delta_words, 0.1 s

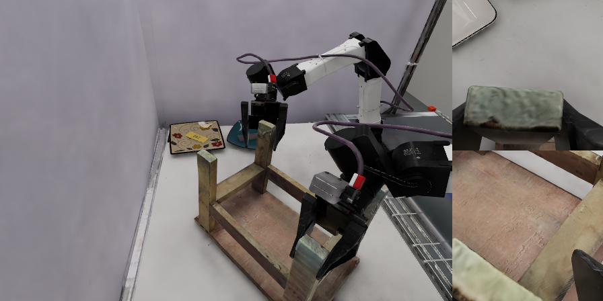R 93 428 581, -19 21 -96, -98 3 20, 71. L 135 416 236, -69 32 -65, -68 0 73, 48. Camera 644, 0 61 79, 100 0 0

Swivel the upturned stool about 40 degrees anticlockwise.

R left 2 away 1 cw 1 open 1 L right 1 up 4 near 3 tipnear 2 tipright 1 close 43
